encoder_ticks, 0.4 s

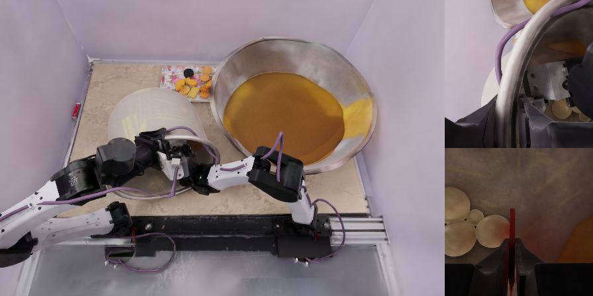R joints 72 117 65 34 53 3, 280 125 113, 93 30 -21, 34 -92 19, 5. L joints -63 40 56 -38 -20 56, 186 134 324, 70 -62 -35, -53 -12 -84, 19. Camera -172 10 965, 45 -4 -89, -1 -100 4
2871,3379,2785,2431,2646,2087,5,1334,2498,2691,1612,1816,2690,19

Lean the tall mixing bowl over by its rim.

2874,3401,2773,2473,2646,2246,0,1334,2498,2691,1612,1816,2690,0
